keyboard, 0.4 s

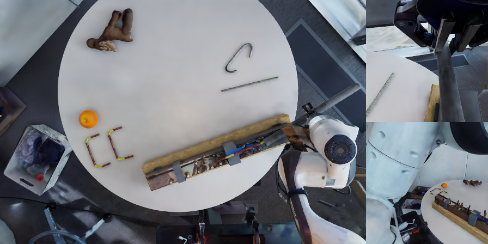R 447 953 -99, 24 96 14, 55 -1 -84, 27. Camera 1100, -1 99 -13, 100 1 0

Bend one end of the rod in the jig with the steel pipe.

> a22 w28 q10 x27
